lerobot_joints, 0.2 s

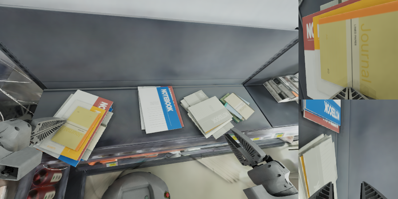R joints -134 -59 23 -131 -36 -19 -29, 407 -361 124, 97 11 -23, 23 3 97, 35. L joints 72 64 -8 -120 30 -6 -43, 544 266 84, 63 -33 -70, -61 36 -71, 0. Base. Camera 344 27 531, 51 -19 -84, -16 -98 13
{"right_j1.pos": -134.1, "right_j2.pos": -58.9, "right_j3.pos": 23.5, "right_j4.pos": -130.5, "right_j5.pos": -35.7, "right_j6.pos": -19.0, "right_j7.pos": -28.6, "right_grip.pos": 29, "left_j1.pos": 72.5, "left_j2.pos": 63.8, "left_j3.pos": -8.2, "left_j4.pos": -119.6, "left_j5.pos": 30.4, "left_j6.pos": -6.2, "left_j7.pos": -43.1, "left_grip.pos": 0, "forward.pos": 0.0, "left.pos": 0.0, "turn_left.pos": 0.0}

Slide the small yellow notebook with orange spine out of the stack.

{"right_j1.pos": -137.1, "right_j2.pos": -58.4, "right_j3.pos": 24.6, "right_j4.pos": -134.6, "right_j5.pos": -38.1, "right_j6.pos": -19.9, "right_j7.pos": -27.8, "right_grip.pos": 30, "left_j1.pos": 72.8, "left_j2.pos": 63.7, "left_j3.pos": -8.2, "left_j4.pos": -120.2, "left_j5.pos": 30.6, "left_j6.pos": -5.8, "left_j7.pos": -43.2, "left_grip.pos": 0, "forward.pos": 0.0, "left.pos": 0.0, "turn_left.pos": 0.0}
